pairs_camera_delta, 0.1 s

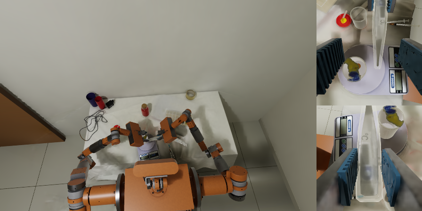R 7 233 1303, -53 54 65, -21 -83 52, 23. L -90 224 1268, 59 27 76, 28 81 -51, 55. Camera 1376, -2 -52 -85

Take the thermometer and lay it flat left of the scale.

R: grip=-23 | L: position x=+20 y=-5 z=-8 rotation rx=+0.5 ry=+1.1 rz=+4.0 grip=-1
